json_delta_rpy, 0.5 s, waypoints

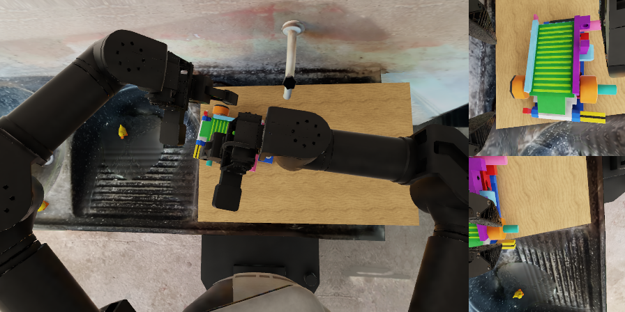R 361 119 161, -4 41 -91, 18 90 39, 23. L 519 106 154, 10 -27 -96, 21 95 -25, 92. Camera 281 -5 890, 12 9 -99, 1 -100 -9

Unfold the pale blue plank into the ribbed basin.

{"right": {"position": {"x": -0.3, "y": -5.1, "z": 15.7}, "rotation": {"roll": 0.1, "pitch": 0.0, "yaw": 0.0}, "grip": 0.26}, "left": {"position": {"x": -0.5, "y": 0.5, "z": -0.3}, "grip": 0.99}}
